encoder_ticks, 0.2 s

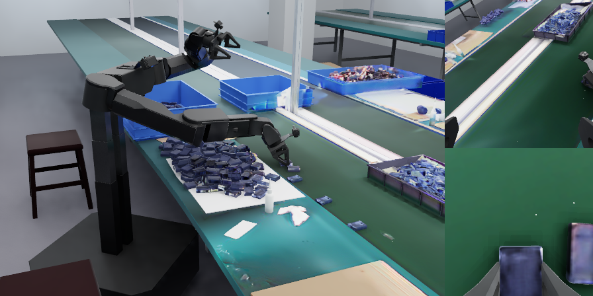R joints -73 -3 84 -49 -76 -26 54, 640 78 6, 46 21 -86, 42 -91 0, 31. L joints 99 -76 -58 142 67 45 -81, 340 302 389, 94 0 -34, -10 -95 -30, 99. Camera 1035 -1729 733, -32 88 -34, 94 34 0
1213,2018,2999,1496,1187,1752,2657,31,3174,1183,1390,3665,2806,2561,1128,99

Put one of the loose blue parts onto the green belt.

1213,2018,3000,1496,1187,1752,2657,48,3174,1183,1390,3665,2806,2561,1128,99
